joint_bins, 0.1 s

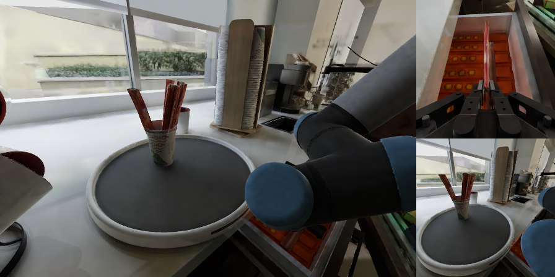R joints -164 -70 124 -113 -127 139, 352 84 -30, -23 -68 -70, -93 37 -6, 7. Camera 427 456 309, 40 -82 -41, -89 -45 4

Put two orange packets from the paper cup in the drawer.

128 129 128 127 128 128 0
